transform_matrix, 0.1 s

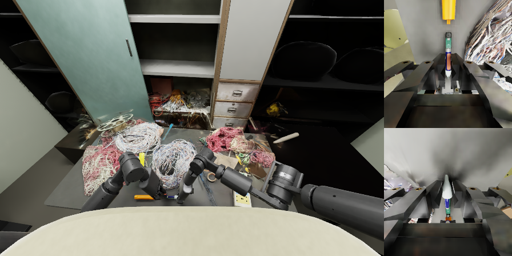R 387 71 20, 1 27 -96, -100 2 -1, 17. L 387 155 58, -1 -24 -97, 100 0 -1, 9. Base. Camera 115 -1 800, 73 0 -68, 0 -100 0
right matrix: -0.018 -1.000 0.010 0.387 -0.962 0.020 0.272 0.071 -0.272 -0.005 -0.962 0.020; gripper: 0.017
left matrix: 0.000 1.000 -0.007 0.387 0.971 -0.001 -0.241 0.155 -0.241 -0.006 -0.971 0.058; gripper: 0.009
base: 0.000 0.000 0.000

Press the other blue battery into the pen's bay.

right matrix: -0.018 -1.000 0.009 0.387 -0.962 0.020 0.272 0.072 -0.272 -0.004 -0.962 0.021; gripper: 0.000
left matrix: 0.000 1.000 -0.007 0.388 0.971 -0.001 -0.241 0.155 -0.241 -0.006 -0.971 0.055; gripper: 0.005
